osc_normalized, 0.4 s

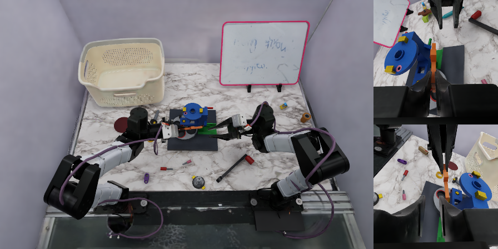R 235 -53 162, -12 99 -1, 93 12 35, 25. L 254 59 155, 21 -96 -19, -91 -13 -38, 8. Camera -168 55 940, 49 -1 -87, -1 -100 1

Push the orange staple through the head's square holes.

[-0.007, -0.001, 0.003, 0.002, -0.006, 0.012, 0.43, -0.011, -0.073, -0.004, -0.100, 0.006, -0.032, 1.00]
